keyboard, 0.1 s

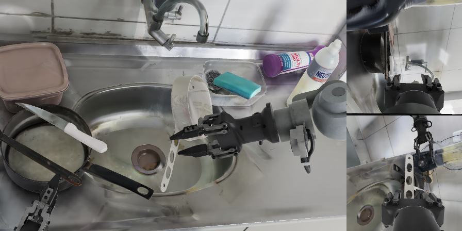R 157 668 438, -83 56 0, -55 -81 19, 45. L -63 683 333, 27 -5 96, 7 -99 -7, 62. Camera 976, 17 78 60, 98 -21 0

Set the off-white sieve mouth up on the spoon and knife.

R> a24 r7 s5 i1 q1 j3 x45 L> d7 r5 w6 k2 e1 l7 x1
